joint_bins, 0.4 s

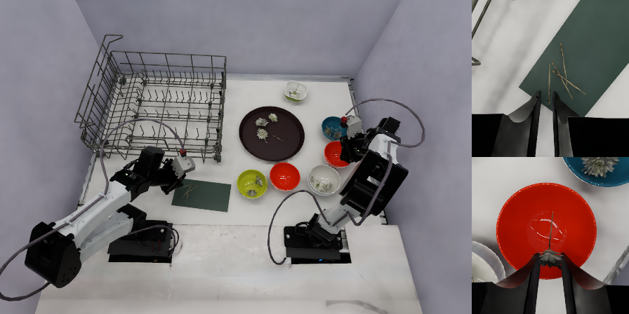R joints -34 93 61 -39 -28 -58, 303 -439 79, 48 24 -84, 48 -88 3, 25. L joints -25 47 22 -27 20 27, 171 172 64, 38 -57 -73, -86 -52 -4, 13. Camera -199 -21 976, 47 0 -88, 4 -100 2

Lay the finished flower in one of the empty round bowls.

128 130 122 137 128 128 55 134 130 123 130 130 134 37
